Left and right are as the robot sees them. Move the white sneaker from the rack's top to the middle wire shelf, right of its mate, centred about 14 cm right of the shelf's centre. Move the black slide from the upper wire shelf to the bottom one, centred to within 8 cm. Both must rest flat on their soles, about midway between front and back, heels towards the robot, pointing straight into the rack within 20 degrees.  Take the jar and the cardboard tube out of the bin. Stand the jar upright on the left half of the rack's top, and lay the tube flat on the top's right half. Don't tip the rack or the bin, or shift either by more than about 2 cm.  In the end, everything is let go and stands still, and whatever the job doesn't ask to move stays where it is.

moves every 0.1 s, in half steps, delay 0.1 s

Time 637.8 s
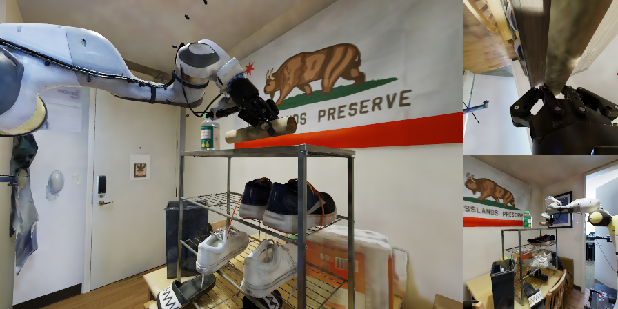C499 R531484374561576476572460557034e395478332

R528530489
R519526493
R512526497
R510526498
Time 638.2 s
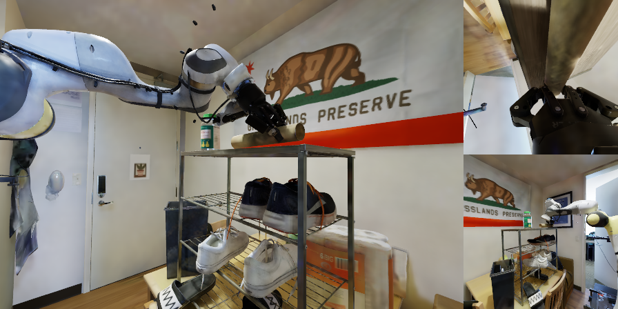C499 R535487373560576476573460556034e397479333

R507526496
R507530494
R506532492
R502528491
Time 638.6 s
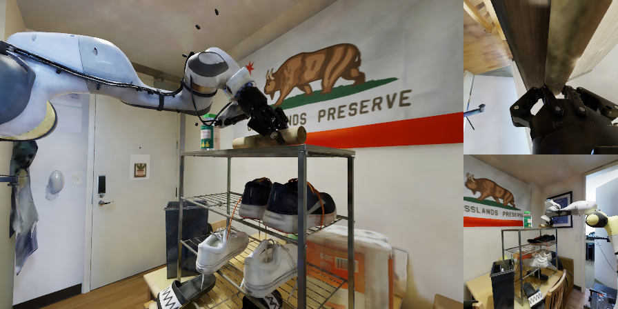C499 R536489374560576476572460557034e398480333

R500522492
R498518490
R498516490
R498516490
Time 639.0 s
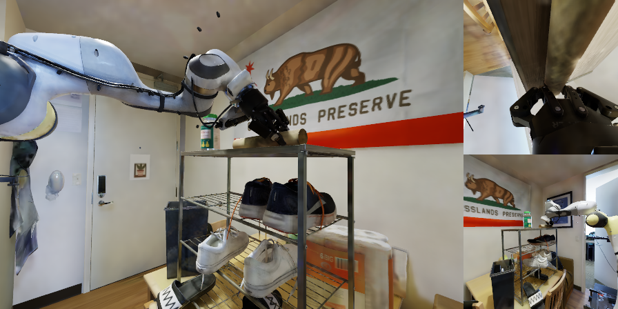C499 R537490374561576476572460557034e398480333

R498516490
R498514490
R494512493
R492512494
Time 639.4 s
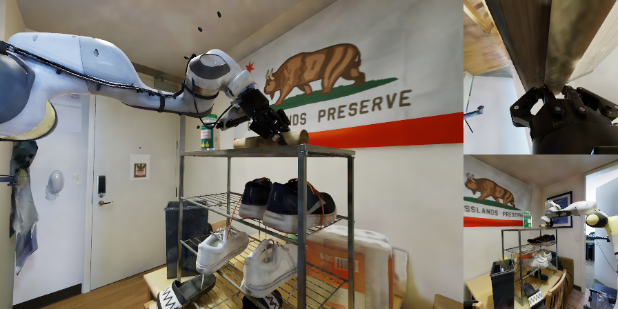C499 R538491373561576477572460556034e398480333

R493512496
R493512496
R493512498
R493512498
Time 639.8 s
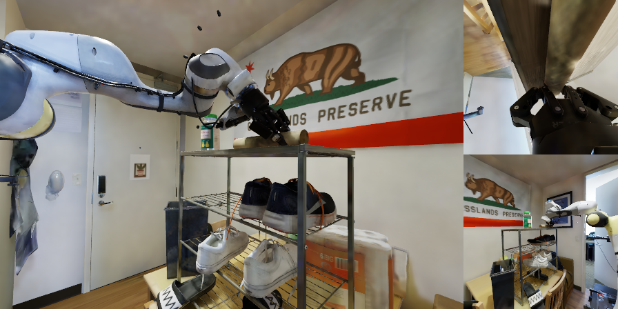C499 R537491373561576477572459556034e397479332

R495512497
R495512497499502504520
R495512497499502504520
R495512497499502504520
